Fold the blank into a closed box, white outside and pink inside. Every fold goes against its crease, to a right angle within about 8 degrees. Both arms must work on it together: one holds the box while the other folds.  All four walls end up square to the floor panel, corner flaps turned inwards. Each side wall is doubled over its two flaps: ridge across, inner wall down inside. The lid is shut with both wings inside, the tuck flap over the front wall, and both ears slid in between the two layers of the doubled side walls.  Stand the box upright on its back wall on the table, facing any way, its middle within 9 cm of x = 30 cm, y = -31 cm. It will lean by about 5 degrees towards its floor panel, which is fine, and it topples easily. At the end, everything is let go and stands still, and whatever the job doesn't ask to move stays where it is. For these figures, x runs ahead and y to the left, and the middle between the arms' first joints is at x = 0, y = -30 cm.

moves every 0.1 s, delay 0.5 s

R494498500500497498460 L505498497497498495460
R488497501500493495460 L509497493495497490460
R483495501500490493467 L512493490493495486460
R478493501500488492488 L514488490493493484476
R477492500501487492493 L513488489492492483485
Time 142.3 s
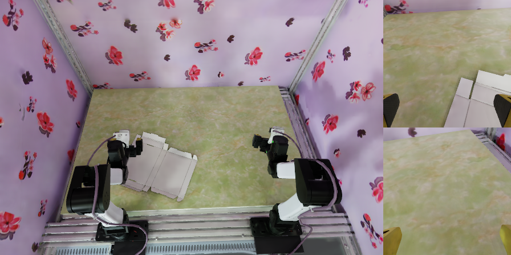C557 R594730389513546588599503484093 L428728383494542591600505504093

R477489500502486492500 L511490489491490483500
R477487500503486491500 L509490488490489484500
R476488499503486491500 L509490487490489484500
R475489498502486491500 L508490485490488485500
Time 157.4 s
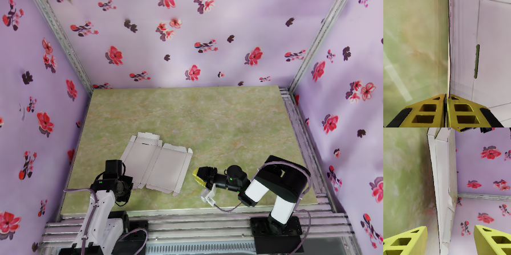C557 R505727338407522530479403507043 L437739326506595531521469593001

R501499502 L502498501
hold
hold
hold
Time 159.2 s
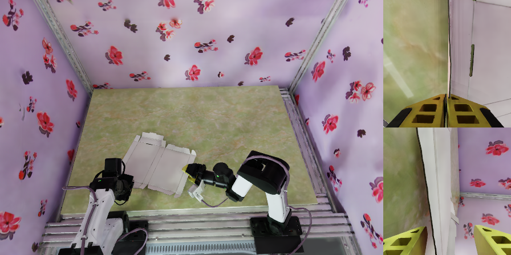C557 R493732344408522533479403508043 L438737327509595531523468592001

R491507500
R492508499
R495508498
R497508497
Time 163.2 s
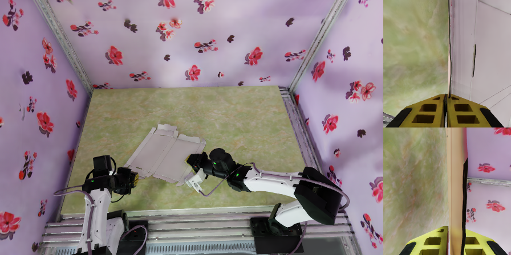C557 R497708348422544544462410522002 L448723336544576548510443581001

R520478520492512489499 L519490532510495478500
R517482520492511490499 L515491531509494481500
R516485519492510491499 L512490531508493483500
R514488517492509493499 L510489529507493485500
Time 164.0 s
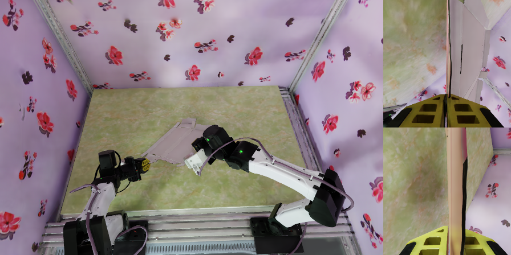C557 R506694357446568550450427546002 L460721352569543558478436574001

R503497505 L498499503504497500500
R502497505 L499501500503498500500
R502496505 L499502500503498500500
R502497505 L499502500503498501500
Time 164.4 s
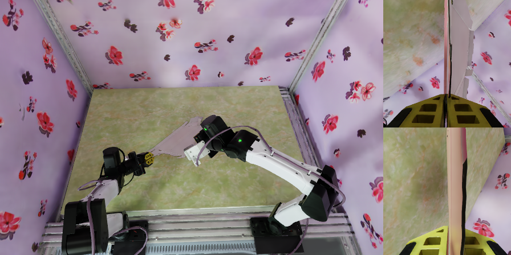C557 R508692360452573549449432553002 L462718358571535562468438572001

R502497504 L498500502503499501500
R501498503 L498499502503499501500
R501499502 L499499501
hold
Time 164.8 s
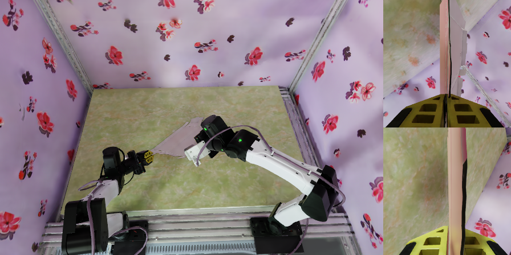C557 R508692360453574548449432553002 L462718358570533563466438571001

hold
hold
hold
L500501499500501500534
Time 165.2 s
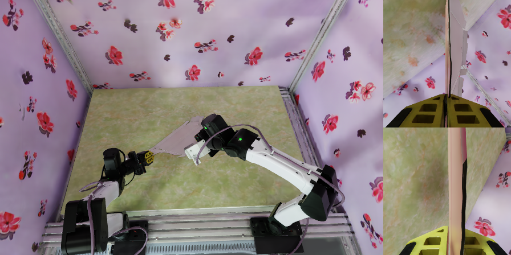C557 R508691361453573549450432553002 L462718359570532564466436569001

L500501499500501500534
L500500499500501500522
R495497498
R494497498
R495497498
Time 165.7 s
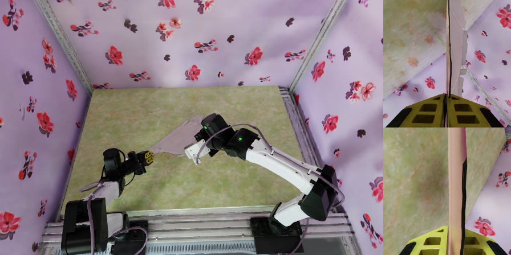C557 R509691361453574549450432554002 L462718359569532565466435568011

R496497500
R496497500
R496497500
R496497500
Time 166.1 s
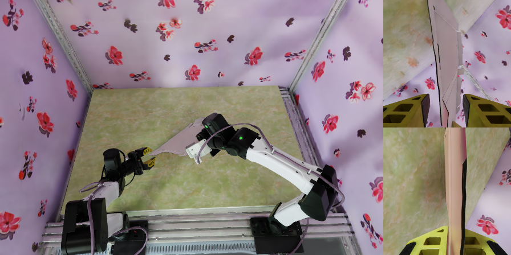C557 R510692361454575549449433555002 L462718359569532565466435568034

R496497500
R497497501
R499498501
hold
hold
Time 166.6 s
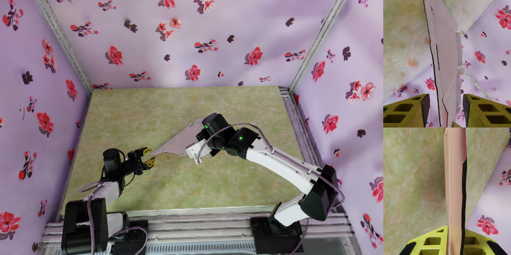C557 R510692361454574549449433554002 L462718359569532565466435568034

hold
hold
hold
L490495493
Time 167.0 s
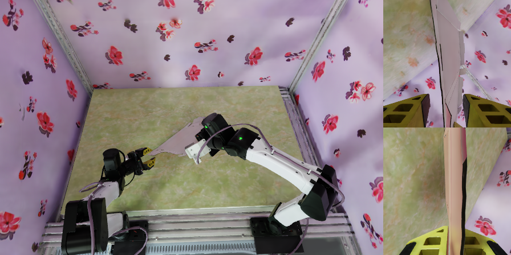C557 R509691361453573549450432553002 L462718358570532564467435568034

L481490484
L474485476
L476483471501503501500
L484490481505508509522
L492495491510512517522
R505487500499497499499 L497499498514515523512
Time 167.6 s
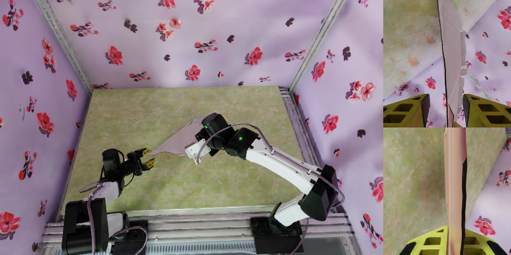C557 R509691361453573549450432553002 L459718357568533566465436569034

R510475500498494497499 L495501502517515527500
R514463498496491496499 L491501505519515529500
R517462497494489495499 L488502507520516531500
R518472493491487493499 L486503508519516532500
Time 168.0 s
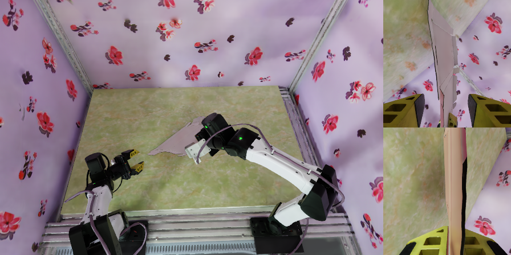C557 R509691361453573549450432553002 L450713353566534567470430565055

R518484489488486490499 L485504508519516532500
R517489487486485489499 L485505506518517532500
R518489486485485489499 L485506505518519532500
R514499485486488491499 L485506504517520532500
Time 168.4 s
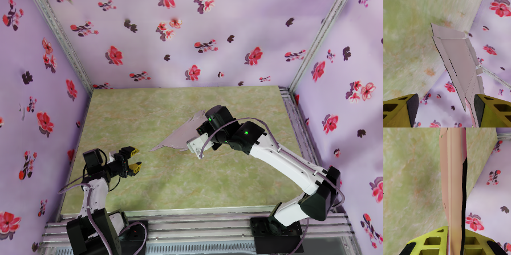C557 R511676364450570551449428547002 L448713354567540563499416554055

R509512484487491492499 L485505503517521531500
R506523483487494493499 L490505500512516523500
R503522487488496495499 L494504498507510515500
R500517491490497497499 L497504497502505508500
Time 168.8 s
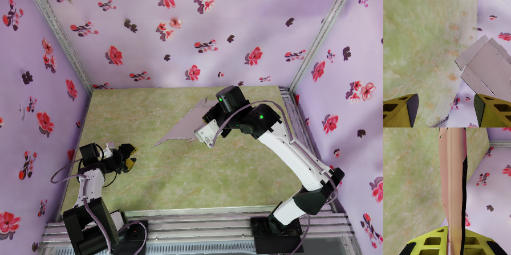C557 R516663366448573545441431542002 L444714357564548560531412536055

R500516493491497497499 L498503498500502505500
R500513495493498498499 L497502500499501504500
R501507497495499499499 L497501500499500503500
R501501498 L498500500
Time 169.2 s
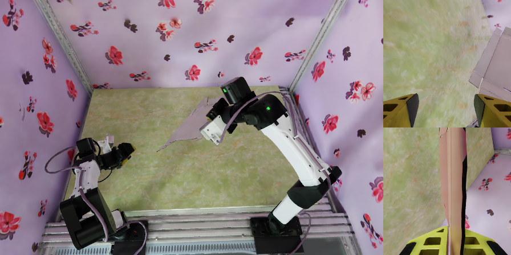C557 R518662364450576540436436541002 L441715358562554557556418516055

hold
hold
hold
hold
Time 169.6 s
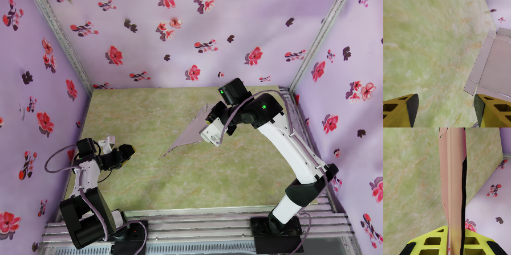C557 R518666362451581533433441544002 L441715357562556556559420514055

hold
hold
R500499501492515506499 L496500502505507507500
R500499501483529512499 L492500503509514514500
